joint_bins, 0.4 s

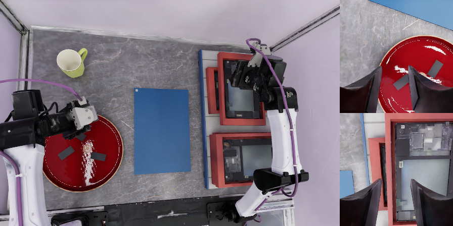R joints 4 130 134 -57 6 3, 549 -273 184, 62 -3 -79, 0 -100 3, 45. L joints 12 103 92 -69 48 77, 376 276 175, 26 -71 -65, -94 -35 1, 40. Camera 307 171 900, 13 -23 -96, -1 -97 23

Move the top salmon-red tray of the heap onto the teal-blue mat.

130 117 69 169 128 128 138 128 128 128 128 128 128 123
